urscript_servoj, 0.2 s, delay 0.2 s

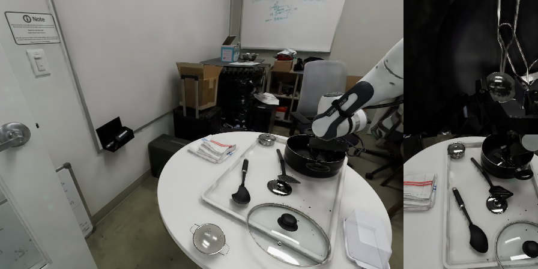R joints -12 71 -20 -83 17 150 42, 573 -354 28, -8 -15 -99, 96 25 -11, 35. Camera 434 606 598, 61 -64 -47, -72 -69 -1
servoj([-0.2083, 1.2347, -0.3417, -1.4484, 0.3042, 2.6257, 0.7355])
rq_move(154)

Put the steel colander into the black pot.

servoj([-0.2163, 1.2314, -0.3384, -1.4476, 0.3194, 2.6566, 0.7359])
rq_move(97)
